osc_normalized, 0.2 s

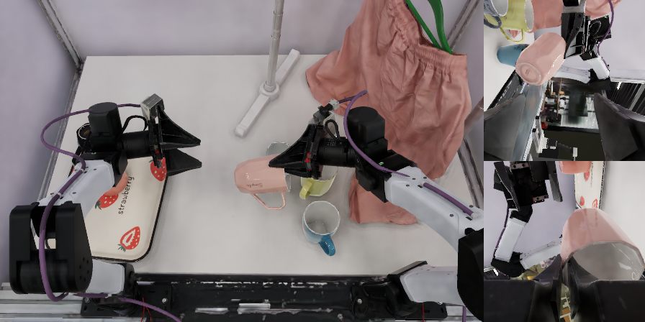R 243 -32 220, 25 93 -28, -11 -26 -96, 7. L 268 141 223, 20 -98 -9, 2 -9 100, 83. Camera -170 17 948, 50 3 -87, 1 -100 -3

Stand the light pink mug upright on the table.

[-0.029, 0.046, -0.102, -0.190, 0.031, -0.020, 1.00, 0.066, 0.134, -0.059, 0.159, 0.052, 0.104, -1.00]
